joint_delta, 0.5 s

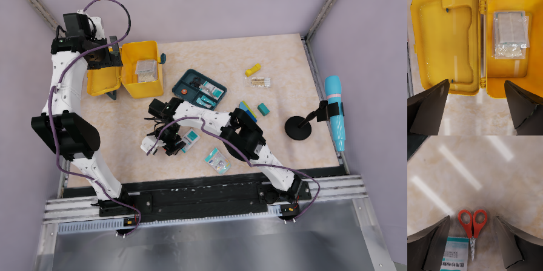R joints 55 139 114 -59 -38 -78, 212 139 20, -47 44 -77, 69 72 -1, 72. L joints 2 119 119 -51 0 0, 520 329 191, 62 2 -78, 4 -100 0, 84. Camera -36 -3 840, 34 -1 -94, -8 -100 -2

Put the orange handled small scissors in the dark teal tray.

R500497483518503510499 L500500500500500500499
